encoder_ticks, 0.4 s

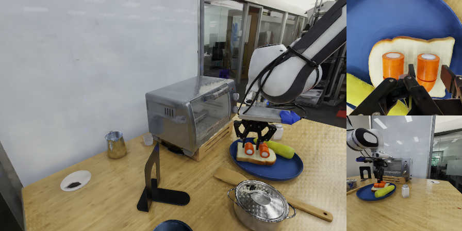R joints 14 9 -18 -139 5 148 56, 488 -37 57, -1 0 -100, 90 44 -1, 43. Camera 307 530 422, 66 -63 -41, -70 -71 -3
2209,2149,1845,463,2110,3737,2680,43

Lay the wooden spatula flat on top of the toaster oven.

2217,2069,1843,435,2063,3691,2683,43
